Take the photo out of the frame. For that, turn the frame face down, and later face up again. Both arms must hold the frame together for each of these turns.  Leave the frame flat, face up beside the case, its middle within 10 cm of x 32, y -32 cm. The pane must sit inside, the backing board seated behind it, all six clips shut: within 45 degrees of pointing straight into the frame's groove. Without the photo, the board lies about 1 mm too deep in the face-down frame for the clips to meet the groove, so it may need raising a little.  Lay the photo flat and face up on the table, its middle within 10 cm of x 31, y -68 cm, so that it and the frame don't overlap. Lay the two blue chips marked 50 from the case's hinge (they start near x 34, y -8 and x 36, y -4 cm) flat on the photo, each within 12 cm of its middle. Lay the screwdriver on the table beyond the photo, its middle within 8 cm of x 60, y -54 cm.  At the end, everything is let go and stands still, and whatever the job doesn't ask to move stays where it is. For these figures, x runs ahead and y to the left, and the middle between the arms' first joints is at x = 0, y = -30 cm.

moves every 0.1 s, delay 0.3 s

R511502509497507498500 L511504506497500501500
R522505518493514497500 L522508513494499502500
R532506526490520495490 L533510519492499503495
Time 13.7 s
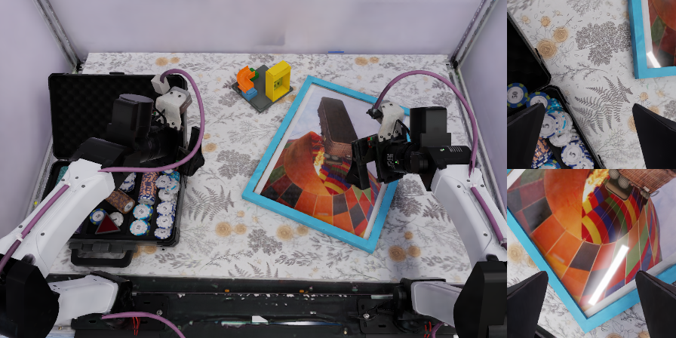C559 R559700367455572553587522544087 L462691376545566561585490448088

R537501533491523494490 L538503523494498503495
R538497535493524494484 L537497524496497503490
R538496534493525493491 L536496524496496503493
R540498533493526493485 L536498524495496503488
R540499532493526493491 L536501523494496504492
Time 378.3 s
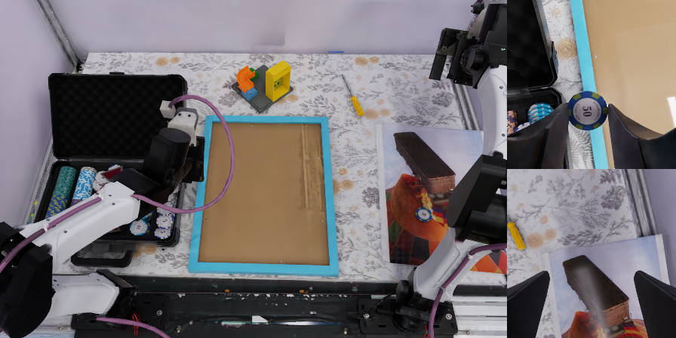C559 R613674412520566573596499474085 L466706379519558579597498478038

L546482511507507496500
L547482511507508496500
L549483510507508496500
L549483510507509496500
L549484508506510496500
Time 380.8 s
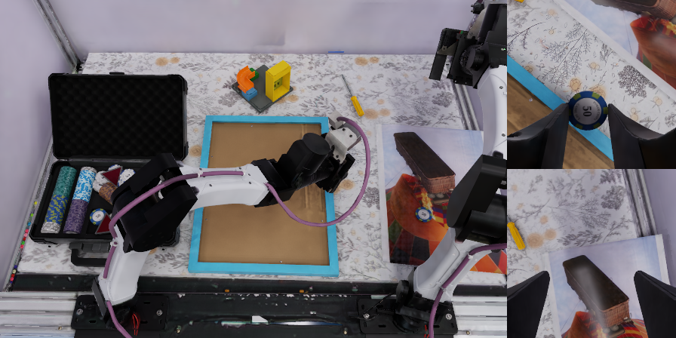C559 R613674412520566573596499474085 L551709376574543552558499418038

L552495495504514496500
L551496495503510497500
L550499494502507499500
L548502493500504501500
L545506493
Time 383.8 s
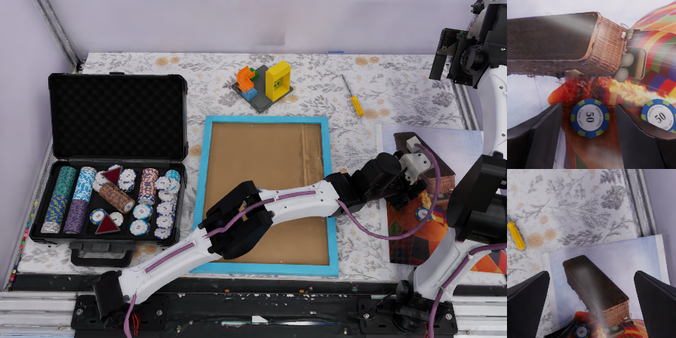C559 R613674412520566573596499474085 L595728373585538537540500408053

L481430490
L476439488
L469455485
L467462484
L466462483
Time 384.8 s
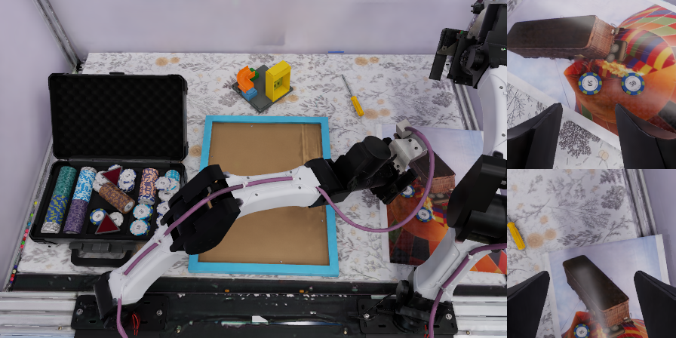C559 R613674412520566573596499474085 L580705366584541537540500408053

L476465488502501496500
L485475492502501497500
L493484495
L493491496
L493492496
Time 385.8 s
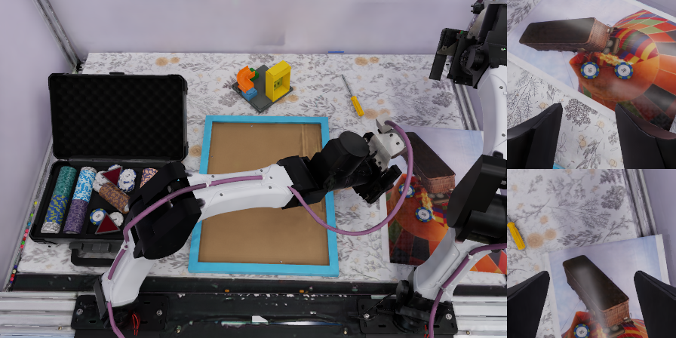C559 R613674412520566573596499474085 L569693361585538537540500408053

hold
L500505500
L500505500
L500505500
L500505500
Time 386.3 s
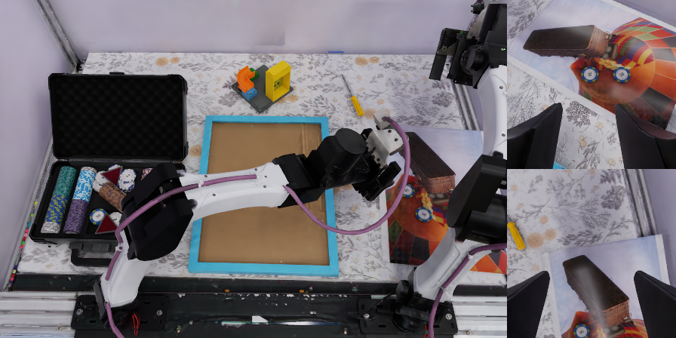C559 R613674412520566573596499474085 L568689361586536537540500408053

L500505500
L501504500
L501503501
L501503501
L501503501
L501503501
L501502501
L501502501
L501502501
L501502501
L501502501
L501502501
L501502501
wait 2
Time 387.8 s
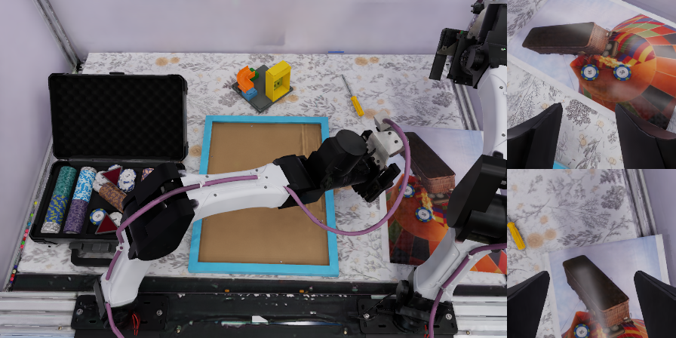C559 R613674412520566573596499474085 L568690361585536537540501408053

done
